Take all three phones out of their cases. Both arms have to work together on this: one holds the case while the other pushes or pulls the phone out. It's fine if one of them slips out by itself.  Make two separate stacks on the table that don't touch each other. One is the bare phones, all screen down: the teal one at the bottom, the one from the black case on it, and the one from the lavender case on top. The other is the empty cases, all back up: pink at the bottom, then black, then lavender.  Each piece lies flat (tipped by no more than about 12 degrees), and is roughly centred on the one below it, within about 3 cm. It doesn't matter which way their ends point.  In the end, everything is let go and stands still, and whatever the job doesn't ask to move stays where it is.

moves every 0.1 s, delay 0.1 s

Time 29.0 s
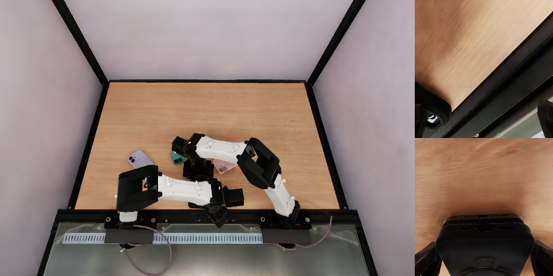C561 R493738333502599486600497493076 L507740298500600501566501425093

R499493499 L491512501498501503500
R499495499 L492512501498501503500
R499496500 L491512501499501503500
R499497500 L492512501499501503500
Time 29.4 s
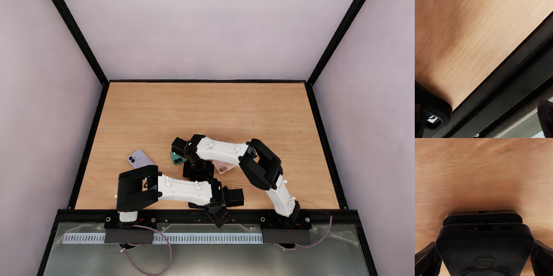C561 R493737333502599488600498494076 L507740298500600501566501425093

R499497501 L492512501499501503500
R499497501 L492512501499501503500
R499497500 L492512501499501503500
R499497500 L492512501498500503500
R499497500 L492512501498501503500
R499498500 L492512501498501503500
R499498499 L492512501499501503500
R499498499 L492512501499500503500
R499498499 L492512501499500503500
L492512501499500503500
L492512501499500503500
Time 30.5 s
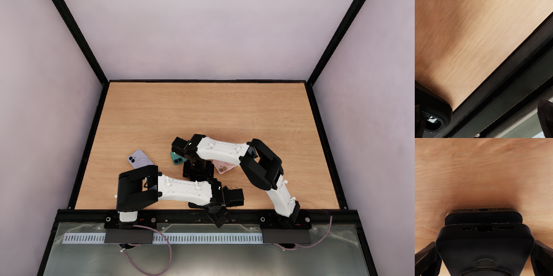C561 R493736333501599488600498494076 L507740298499600501566501425093

L492512501498500503500
L493506501499500502500
L494499501500500502500
L492493502
L490486502
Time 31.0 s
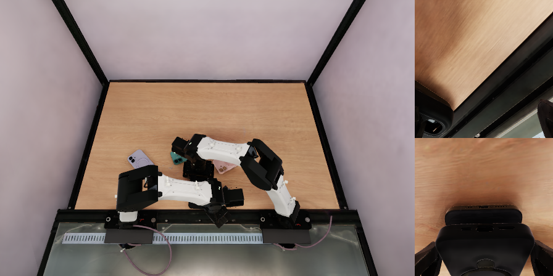C561 R493736333501599487600499495076 L507740298499600501566501425093

R499501501 L489477502
R501502503 L489467503
R502497504 L493458497
R502493504 L499453490
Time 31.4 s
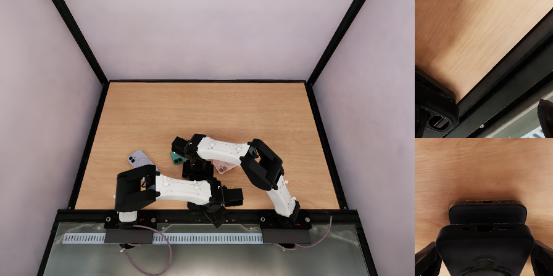C561 R492735332499599485600500494076 L505737298497600501566502425093

R502483504500500498490 L500458477
R502474504499500499490 L497465467
R507478507499501499490 L491476475500497501500
R514487509499502498490 L489483491500494501500
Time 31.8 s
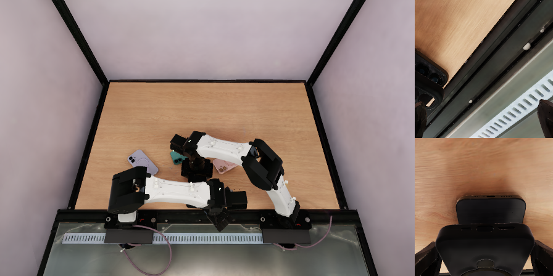C561 R491731333498599485600501494076 L507728292499600501564501423093

R526495517498504497490 L488488510500487500500
R534500525497505497490 L486492520500482500500
R531503521497503497490 L487494519500484500500
R535504521497503497490 L485497518500484500500
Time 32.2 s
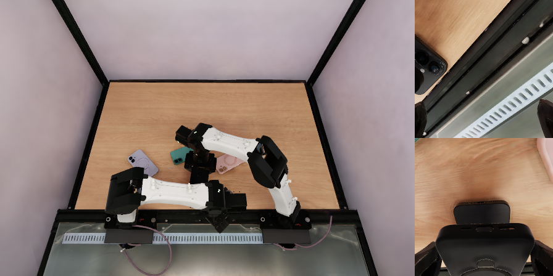C561 R496727339496599484599502487076 L505726293498600501571502429093

R537506519496502497490 L486498517500484499500
R541506522495502497490 L485499520500482499500
R533505516496501497490 L489496516500486498500
R534505517496501497490 L491496516500486498500
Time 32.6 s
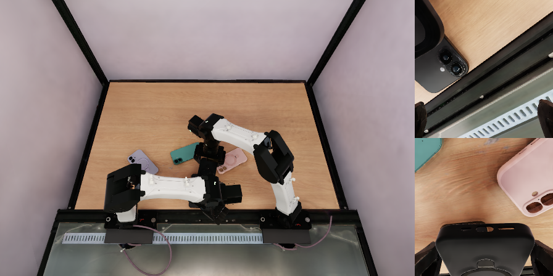C561 R505727347494598482598502480076 L502728299496600500580503440093

R534506516496501497490 L491497516501485498500
R539506520495502498490 L489499520500483498500
R534506515496502497490 L490497516500486498500
R535506517495502497490 L491497516501486498500
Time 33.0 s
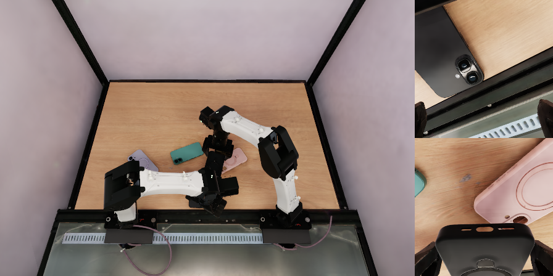C561 R513726355492598480596502474076 L500729304496600500587503451093

R533506515495501498490 L491497516501485498500
R537506520494501498490 L489499519501483498500
R530506517495501498490 L490498516501486498500
R530509520495501498490 L490498518501484498500
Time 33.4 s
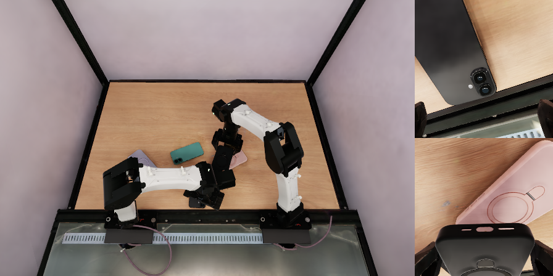C561 R523725361490597479595502467076 L498730309496600500593504463093

R529515519494501498490 L489498520501482498500
R527518516493500498490 L489499520501482498500
R522526512494500498490 L487503522501481498500
R515532505495498498490 L488505521501481498500
